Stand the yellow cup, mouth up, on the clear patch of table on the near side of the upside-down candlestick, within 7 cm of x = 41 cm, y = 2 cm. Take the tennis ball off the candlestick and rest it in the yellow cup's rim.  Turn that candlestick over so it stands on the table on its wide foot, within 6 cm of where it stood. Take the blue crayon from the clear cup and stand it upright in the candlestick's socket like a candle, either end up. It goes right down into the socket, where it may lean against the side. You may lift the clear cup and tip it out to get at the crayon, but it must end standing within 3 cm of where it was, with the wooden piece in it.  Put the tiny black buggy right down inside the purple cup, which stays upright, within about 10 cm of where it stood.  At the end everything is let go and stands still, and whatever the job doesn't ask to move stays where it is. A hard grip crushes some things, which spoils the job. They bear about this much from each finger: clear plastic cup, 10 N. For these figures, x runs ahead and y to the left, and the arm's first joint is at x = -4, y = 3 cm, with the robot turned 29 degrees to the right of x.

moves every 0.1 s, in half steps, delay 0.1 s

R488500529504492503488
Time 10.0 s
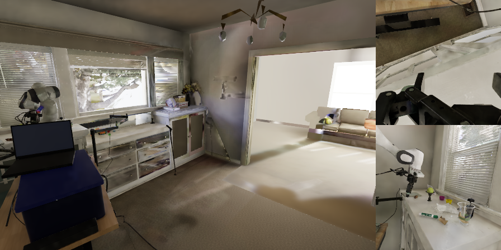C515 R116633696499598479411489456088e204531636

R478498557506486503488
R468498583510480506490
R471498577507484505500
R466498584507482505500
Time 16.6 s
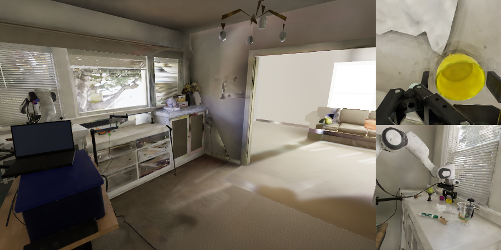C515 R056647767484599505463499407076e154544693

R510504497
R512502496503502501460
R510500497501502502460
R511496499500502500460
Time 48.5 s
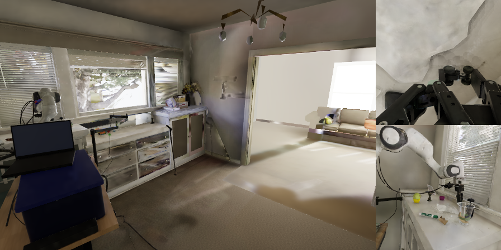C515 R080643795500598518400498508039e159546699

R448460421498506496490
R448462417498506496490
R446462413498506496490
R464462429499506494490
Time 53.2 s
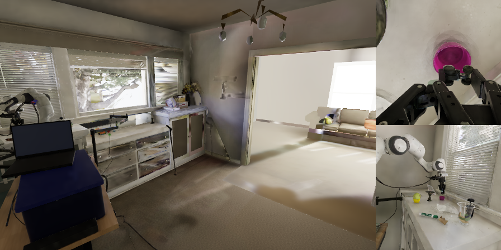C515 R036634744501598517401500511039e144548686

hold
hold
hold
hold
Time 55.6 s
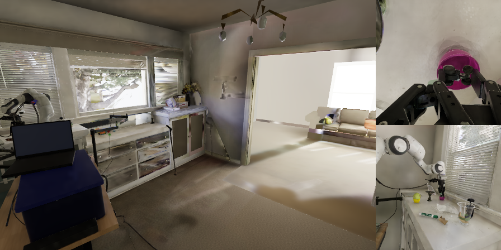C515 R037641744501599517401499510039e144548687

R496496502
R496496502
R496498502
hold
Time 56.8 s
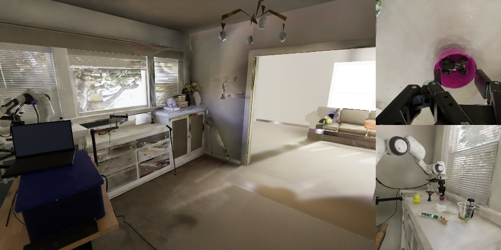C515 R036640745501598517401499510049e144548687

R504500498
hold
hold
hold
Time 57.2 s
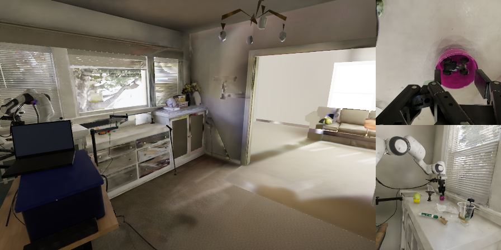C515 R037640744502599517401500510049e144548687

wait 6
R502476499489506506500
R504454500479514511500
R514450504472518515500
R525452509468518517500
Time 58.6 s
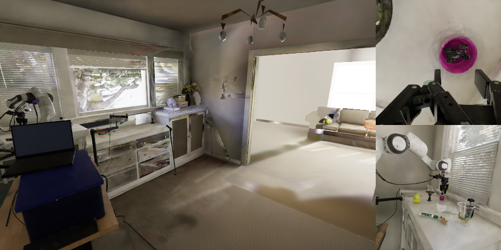C515 R041634748492600497404493526049e149546691

R590498481460524526500
R586498470460526526500
R583496464462526527500
R582498463462528527500
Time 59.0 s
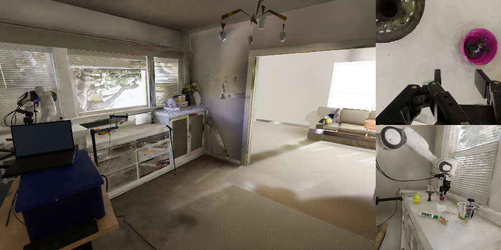C515 R052634748480595475409491540049e157543692

R583498464464530526500
R586498465464530526500
R586498461464530526500
R586498454463530524500
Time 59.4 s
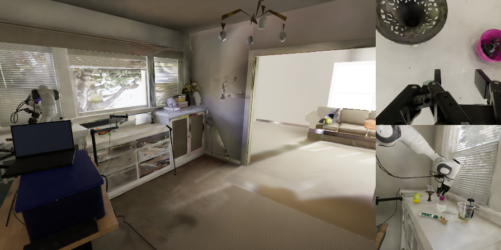C515 R061634745465585460416490554049e165539691

R581496440463530524500
R575496437467530522500
R563494444475524518500
R549498447478522514500
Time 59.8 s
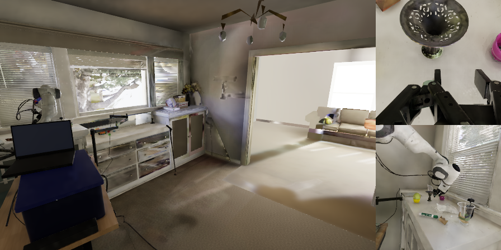C515 R070635739450571450425494566049e170536688

R537498451480522513500
R529498462484518513500
R522502473488516511500
R515504481490516510500
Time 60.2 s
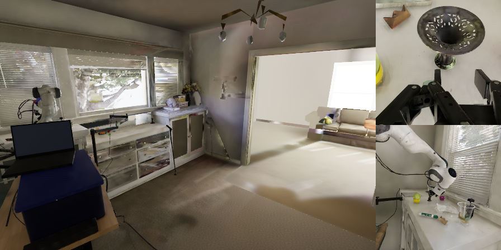C515 R073636732443562446430498571049e172534685

R509504484491516509500
R507504487491514509500
R505506488490514507500
R503506489492514507500
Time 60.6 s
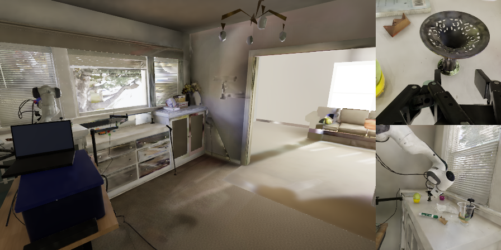C515 R072637729439557445433499574049e173534685

R504508491492512507500
R506508494494510506500
R507506496498508505500
R507504501500508504500
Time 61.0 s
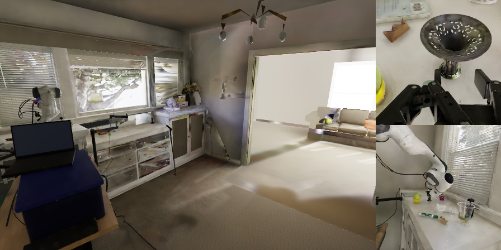C515 R071637728437554445435501576049e173534685

R507504501500508504500
R508504502499508503500
R510504501499508503500
R511504503501506502500
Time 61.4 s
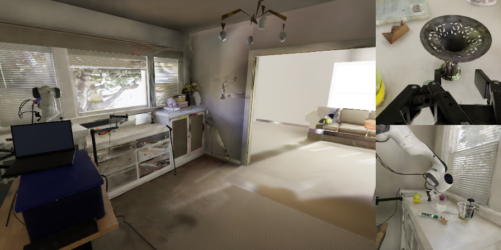C515 R071637727436553445435501576049e173534685

R510504506
R507500505
R505498504
R503496501
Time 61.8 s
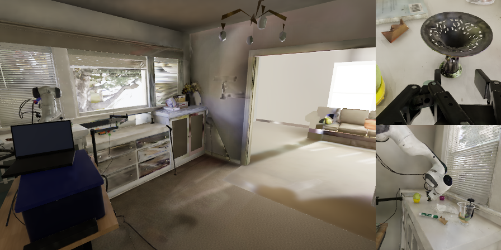C515 R072638728434552446437501577049e173534685

R502496499
hold
hold
hold
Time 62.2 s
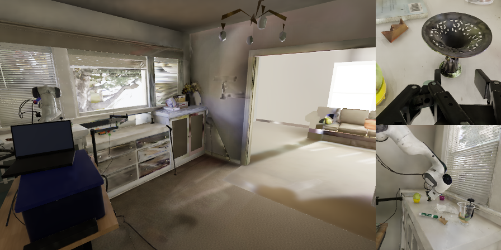C515 R073637728434553447437500578049e173533684

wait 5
R479516486
R466526475
R457534466
R460534467
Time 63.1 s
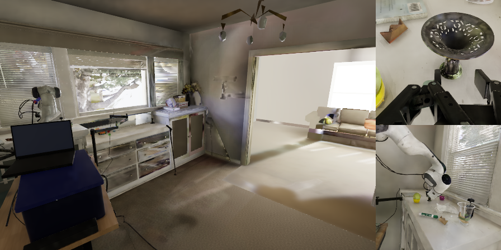C515 R071639726434553447438500578049e173533683

R462532472
R469528480
R474524485
R477520487
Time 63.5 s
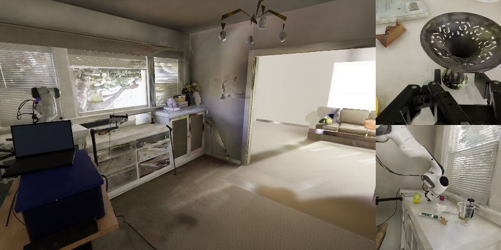C515 R066642722434554447438501578049e171534684

R477518487
R478518489
R481516490
R481514490
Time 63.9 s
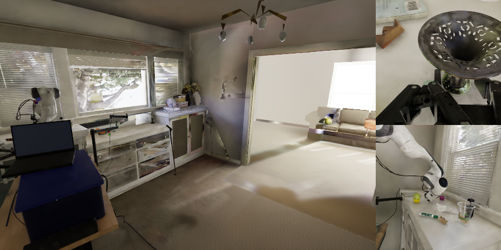C515 R064644720434554447438501578049e170535685

R482514492
R483512493
R486510496
R489508497
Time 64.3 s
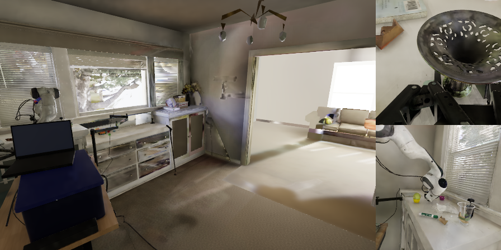C515 R063646719434554447438501578049e169535685

R490506499
R490504499499498503460
R490504499499498503460
R491502500501500502460
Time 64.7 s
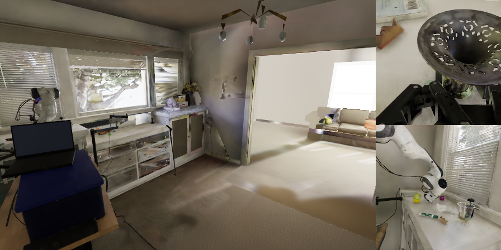C515 R063646719434553447437501578041e169535686

R493500504501500502464
R496498505500500500474
R496498505500500500475
R497498504500500500475
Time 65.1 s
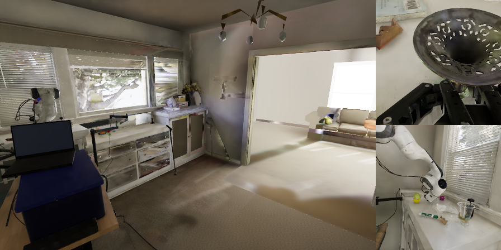C515 R062647719434553447437500578025e168535686

hold
hold
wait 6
R503486501509500486490
R505474502520500473490
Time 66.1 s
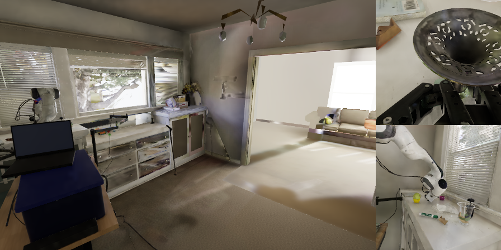C515 R061646719434553447437500578025e168535686

R508474502529500462490
R511476499535500456490
R514480497539500454490
R517486498539502454490
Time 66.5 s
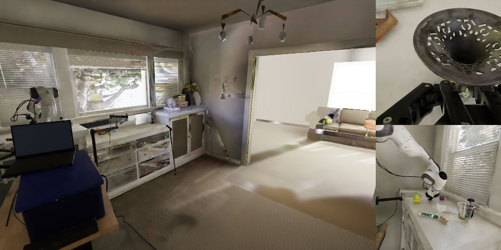C515 R061645721445570454437500577025e169534681

R519492501539502454490
R521494505537504455490
R520496507537504455490
R518496508538504457490
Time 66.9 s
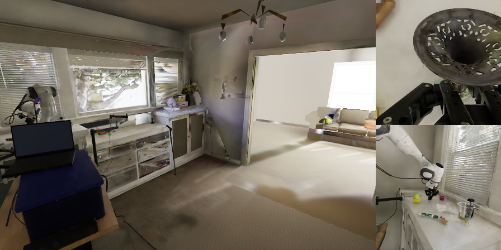C515 R063644721464588470436500577025e169532675

R516494509538502457490
R516494509536502458490
R516494509535502456490
R518496508534504454490
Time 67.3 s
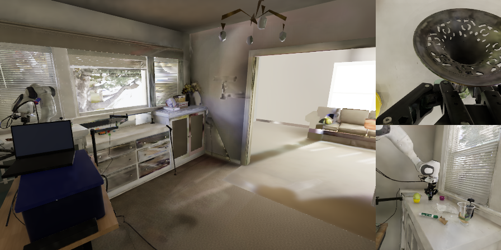C515 R065644722485598489436499577025e168532673

R516498509534504454490
R515502510533504455490
R510510510526502463490
R506516511520502469490
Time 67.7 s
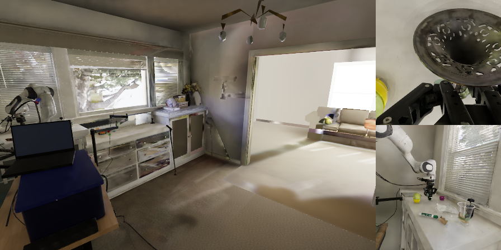C515 R067643722506600507436498577025e165533673

R507520512514502476490
R507520512513502477490
R507514510509502484490
R507506508505502488490
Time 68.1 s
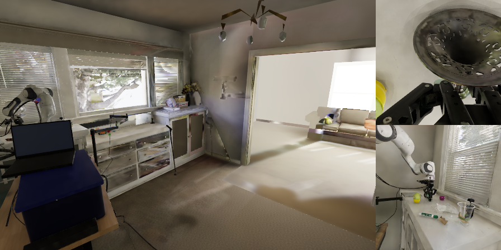C515 R067646723516598515436498577025e161534675

R508506507502502492490
R510506506502502492490
R510506506502500492490
R510506506502500492490
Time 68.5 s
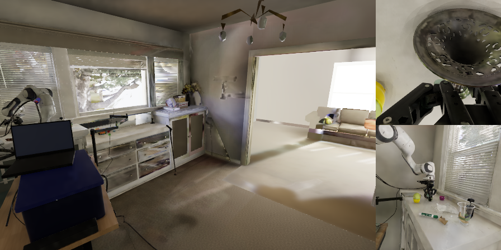C515 R066646723517597516437499578025e160535676

R509506504
R509506504
R509506504
R506506503
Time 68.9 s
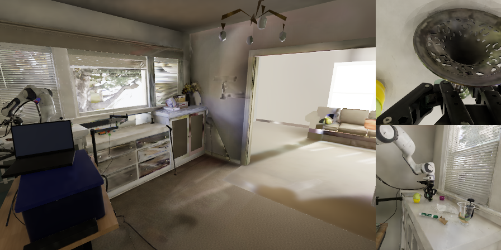C515 R067646723519597517437499577025e159535676

R505506502
R504506500
R503506501
R503506501
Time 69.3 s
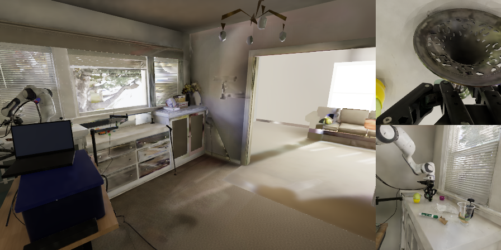C515 R067646724520596517437500578025e159536676

R503506501
R503506501
R503506501
R503506501
R503504501
R502504499
R502504499
R502504499498500501523
R502504499498500501523
R502504499498500501523
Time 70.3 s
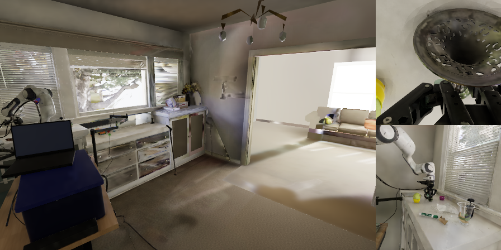C515 R067646724520596517437500578029e159536676

R502500499500500500515
R496490497502500504506
R495484498
R495482498
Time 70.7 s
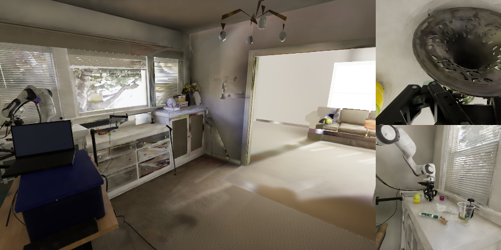C515 R068649724522596516437502578048e158536677

R495484498
R496488497
R498494496
R500500496
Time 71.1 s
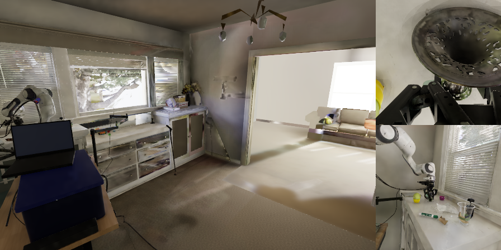C515 R067646724520596517437500578048e159536676

R503504496
R503506496488500511500
R502506495478500523500
R503502496471498534500
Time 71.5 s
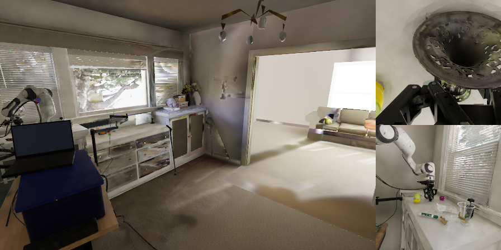C515 R066647723517597515437499578048e160535676

R508496502468498538500
R511494503467498540500
R509494500467498540500
R507494496467496540500
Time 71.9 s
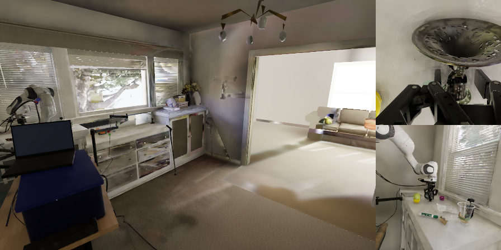C515 R065647723499600499438500579048e165533675

R504494495467496540500
R503494496468496542500
R501496497468498542500
R499496498468498542500
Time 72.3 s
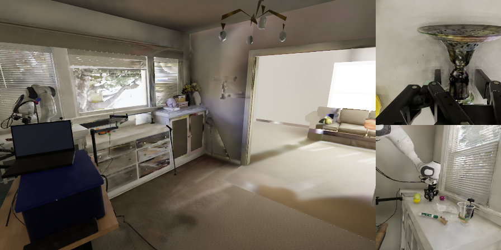C515 R065646722478596482438501579048e168532674

R499494498470498541500
R497494499471496543500
R496492497469496544500
R494490494466496543500
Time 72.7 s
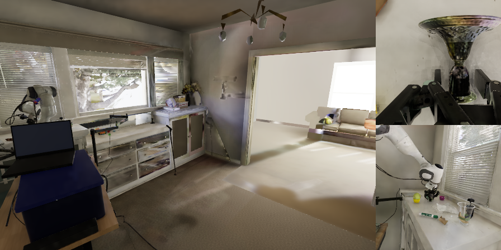C515 R065647722459586469439500579048e170532675

R490490494465494544500
R489492497474494532500
R486494499482494521500
R486494499489496513500
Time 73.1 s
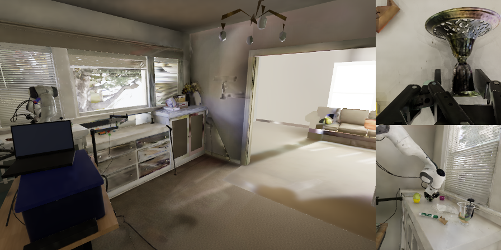C515 R066646722446573458439500579048e171532678

R482490496492496511500
R482488496494496510500
R483490498493496508500
R485492501495496507500
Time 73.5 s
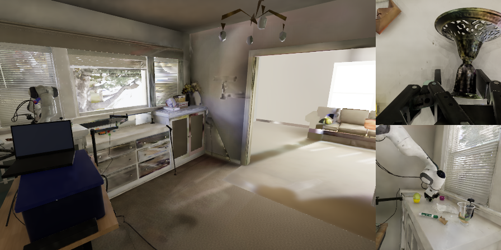C515 R066646721444570456438500579048e171532679

R487494505496498505500
R492498507
R497500506
hold
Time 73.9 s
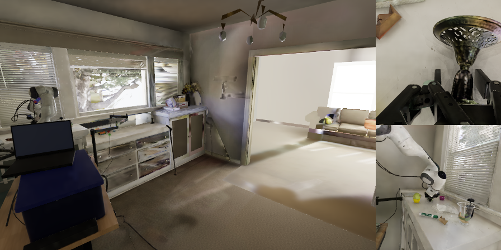C515 R064645721443568454437500578048e170533680

hold
hold
hold
hold
R501498497502500499460
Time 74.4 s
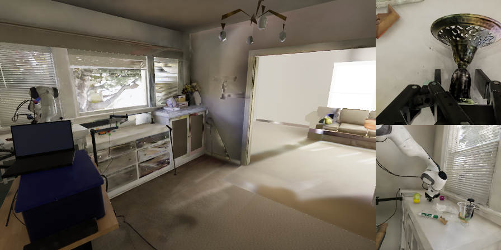C515 R064645722443568454437500578048e170533681

R501498497502500499460
R501498497502500499460
R501498497502500499465
R501500497502500499474
